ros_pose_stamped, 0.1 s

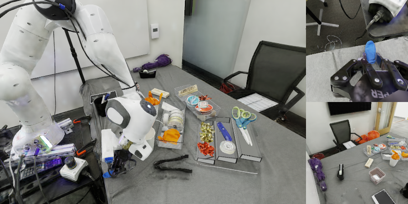R 241 -299 15, -50 10 -86, 19 98 0, 31. Camera 250 -729 623, 34 75 -57, 89 -44 -6
pose: {position: {x: 0.2412, y: -0.2990, z: 0.0147}, orientation: {x: -0.094, y: -0.961, z: -0.024, w: 0.261}}
gripper: {position: 0.0313}

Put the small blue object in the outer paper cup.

pose: {position: {x: 0.2428, y: -0.3005, z: 0.0082}, orientation: {x: -0.093, y: -0.961, z: -0.028, w: 0.259}}
gripper: {position: 0.0004}
